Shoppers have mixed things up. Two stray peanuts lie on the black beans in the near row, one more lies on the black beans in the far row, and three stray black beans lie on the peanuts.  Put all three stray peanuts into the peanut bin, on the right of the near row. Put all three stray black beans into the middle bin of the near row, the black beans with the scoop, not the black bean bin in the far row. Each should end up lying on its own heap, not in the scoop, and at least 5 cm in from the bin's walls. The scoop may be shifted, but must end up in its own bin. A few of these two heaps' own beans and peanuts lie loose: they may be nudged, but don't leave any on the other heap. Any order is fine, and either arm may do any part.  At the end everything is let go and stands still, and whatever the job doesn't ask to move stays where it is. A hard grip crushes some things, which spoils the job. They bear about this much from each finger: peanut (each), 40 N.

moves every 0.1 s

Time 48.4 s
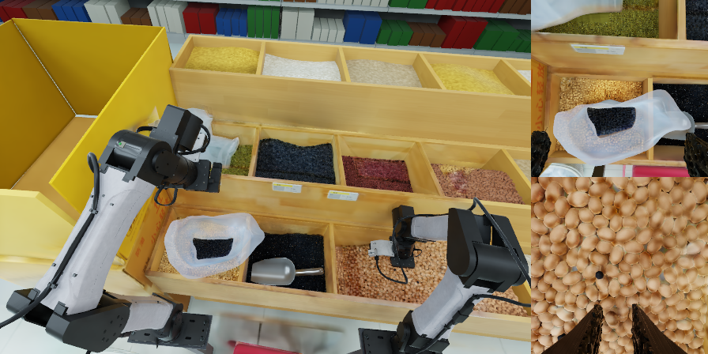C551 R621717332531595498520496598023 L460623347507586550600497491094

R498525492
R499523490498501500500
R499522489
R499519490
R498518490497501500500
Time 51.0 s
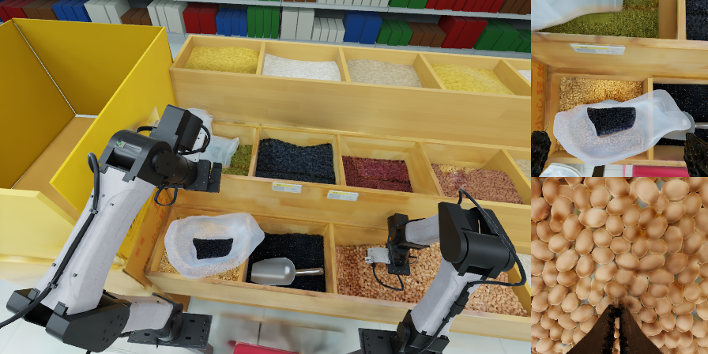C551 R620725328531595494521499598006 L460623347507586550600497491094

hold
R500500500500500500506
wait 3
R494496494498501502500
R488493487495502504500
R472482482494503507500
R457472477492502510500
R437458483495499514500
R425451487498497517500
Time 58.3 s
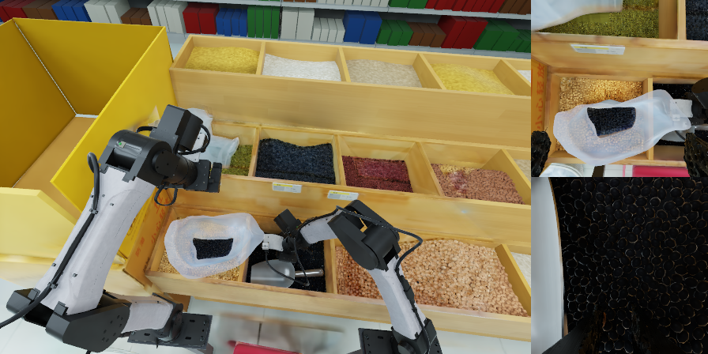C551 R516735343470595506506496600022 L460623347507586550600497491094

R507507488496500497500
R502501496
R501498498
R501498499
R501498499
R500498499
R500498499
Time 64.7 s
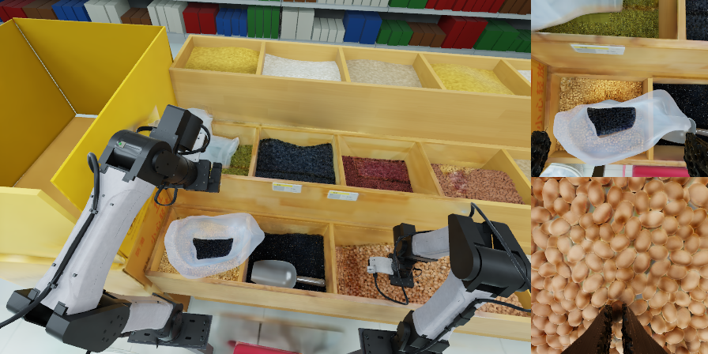C551 R617723319525597496523498597010 L460623347507586550600497491094

R506496502
R506496502
R506496503
R505496503
R504496503
R503496503
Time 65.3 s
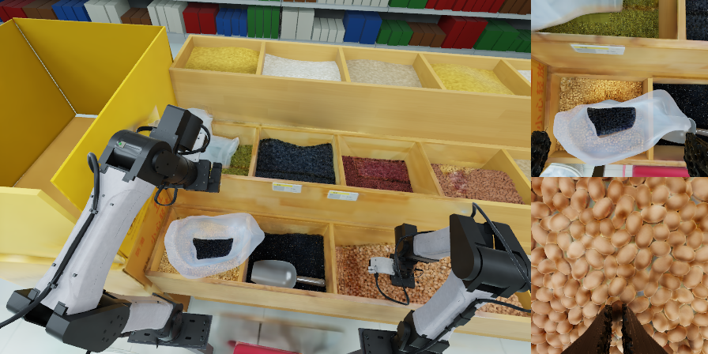C551 R618723318525597495524498597010 L460623347507586550600497491094

R503496504
R502497504
R501497504
R501497503
R501498503
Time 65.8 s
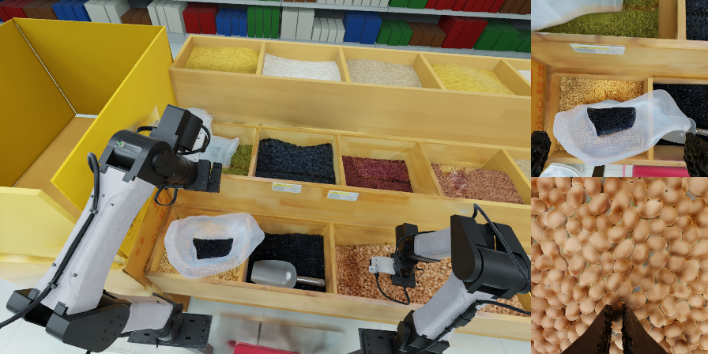C551 R619723319526596496524497597010 L460623347507586550600497491094

R500499502
hold
hold
R499500498499500500515
R499500496498500500515
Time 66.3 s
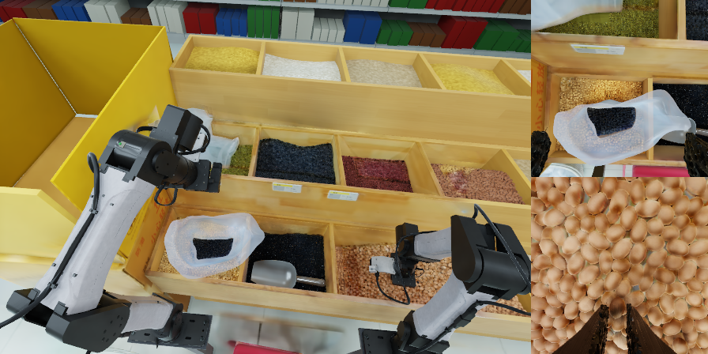C551 R619722319526596497524497597019 L460623347507586550600497491094

R498495491495498501509
R496490487493496502500
R504479486493492502500
R512470486493489503500
R526473491495491502500
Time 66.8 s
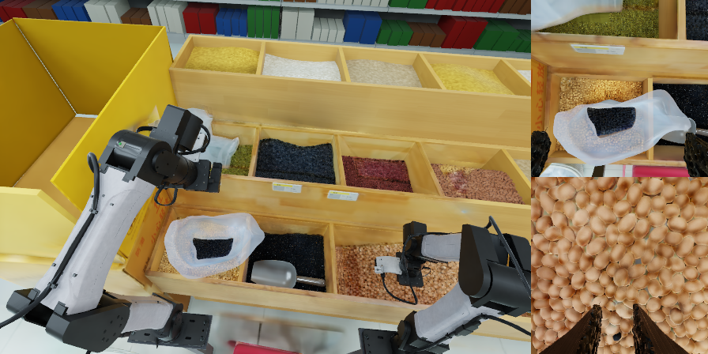C551 R622716318527596498519497598024 L460623347507586550600497491094

R534480496497493501500
R527494498498497501500
R517503500500500501500
R506508501
R502513503500500502500
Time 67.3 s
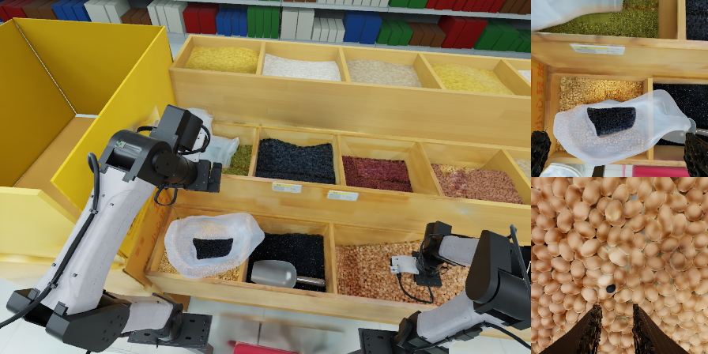C551 R632713317529596499519496598024 L460623347507586550600497491094

R500515501499500503500
R498516498498500503500
R497514498498500503500
R496513497498500503500
R495513495497500504500
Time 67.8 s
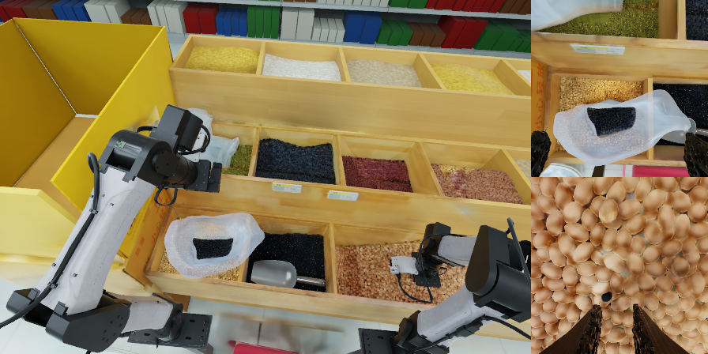C551 R633715317529596498520496598024 L460623347507586550600497491094

R495512494497500504500
R495511494497500504500
R494510495497499504500
R494510495498499504500
R494509495498499504500
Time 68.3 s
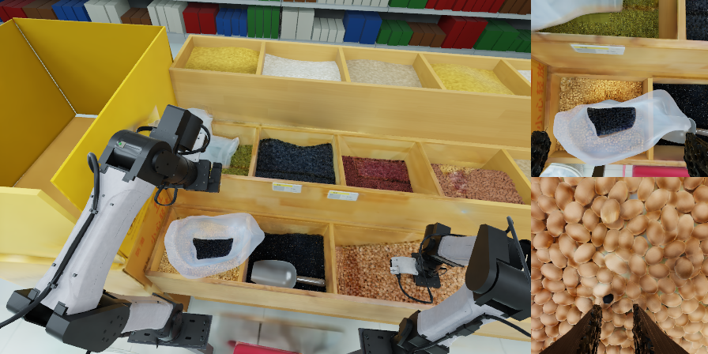C551 R633716317529596497520497598024 L460623347507586550600497491094

R494509495498499504500
R494508495498500503500
R495506496498500503500
R496504498
R497501500
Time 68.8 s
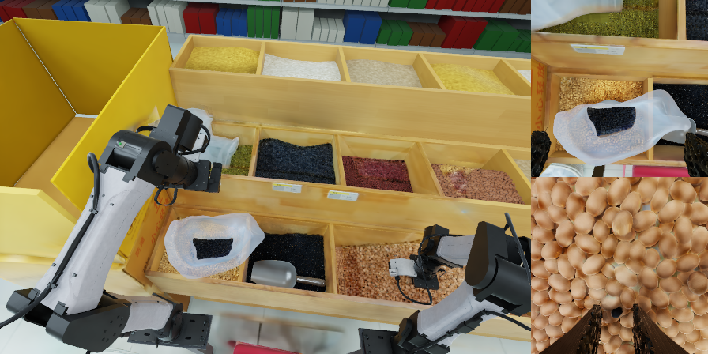C551 R632718316526596495520499598024 L460623347507586550600497491094

hold
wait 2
R501501499
R502502499
R502501499500500500482
R502501499500500499482
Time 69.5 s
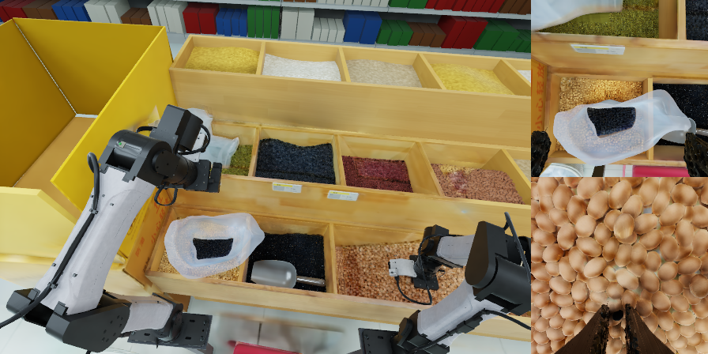C551 R632718315525597495520500598010 L460623347507586550600497491094

R502501500500500499492
hold
hold
hold
R501500500500500499506
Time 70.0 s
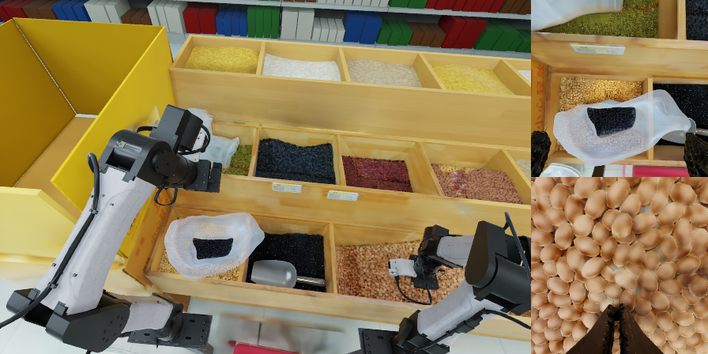C551 R632718316526597496520499598006 L460623347507586550600497491094

hold
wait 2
R494497494498504501500
R488495490497507501500
R470490488496511501500
R454485485495514502500
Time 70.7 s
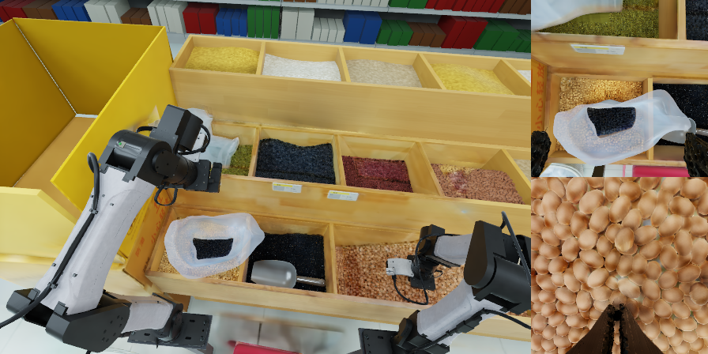C551 R627718315524597494523500597006 L460623347507586550600497491094

R436477489495512501500
R428472492495511501500
R424468495495506502500
R425464499496504503500
R427457508500502505500
